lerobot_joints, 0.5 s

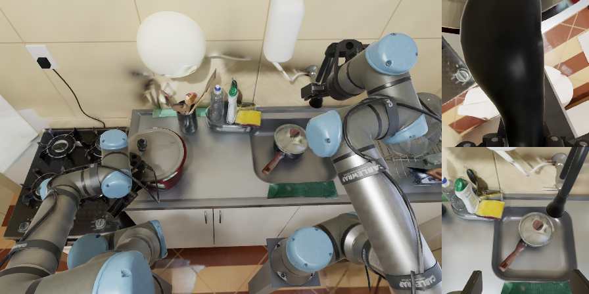R joints -72 -54 -110 -78 84 15, 374 -358 634, 49 2 -87, 3 -100 -1, 88. L joints -74 -65 -148 -68 103 46, 213 291 271, -23 14 -96, -52 -85 0, 31. Camera -162 -42 1219, 54 -3 -84, -3 -100 1
{"right_j1.pos": -71.8, "right_j2.pos": -53.8, "right_j3.pos": -110.5, "right_j4.pos": -78.2, "right_j5.pos": 83.7, "right_j6.pos": 14.7, "right_grip.pos": 100, "left_j1.pos": -74.4, "left_j2.pos": -65.2, "left_j3.pos": -147.6, "left_j4.pos": -68.3, "left_j5.pos": 103.0, "left_j6.pos": 45.9, "left_grip.pos": 35}

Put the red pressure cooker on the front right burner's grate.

{"right_j1.pos": -71.8, "right_j2.pos": -53.8, "right_j3.pos": -110.5, "right_j4.pos": -78.2, "right_j5.pos": 83.7, "right_j6.pos": 14.7, "right_grip.pos": 100, "left_j1.pos": -75.9, "left_j2.pos": -64.7, "left_j3.pos": -146.9, "left_j4.pos": -69.9, "left_j5.pos": 102.7, "left_j6.pos": 44.4, "left_grip.pos": 91}
